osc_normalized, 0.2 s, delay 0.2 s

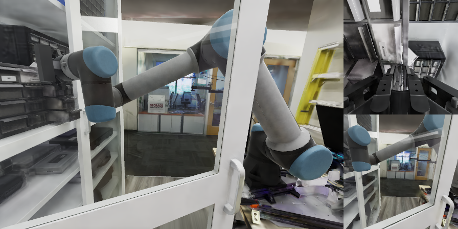R 832 90 192, 90 -43 -9, 8 -4 100, 17. Camera 383 581 166, 3 -98 -20, -100 -5 5

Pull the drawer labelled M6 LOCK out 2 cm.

[-0.001, -0.001, 0.006, 0.000, 0.000, 0.000, 0.65]
